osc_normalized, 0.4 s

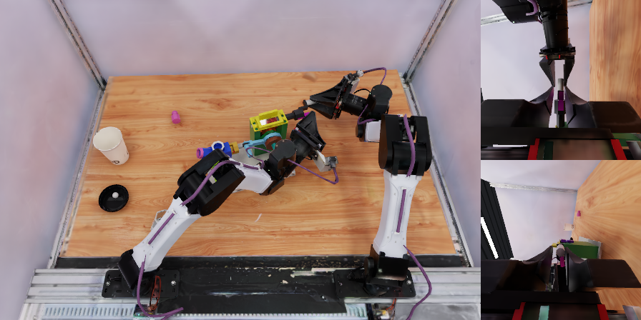R 512 -185 149, 44 90 4, 6 1 -100, 25. L 450 -176 139, 73 -68 8, 15 5 -99, 23. Camera -179 3 955, 51 4 -86, 1 -100 -4

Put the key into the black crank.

[0.000, 0.000, 0.000, 0.000, 0.000, 0.000, 0.44, -0.242, 0.077, 0.261, -0.002, 0.032, 0.017, 1.00]
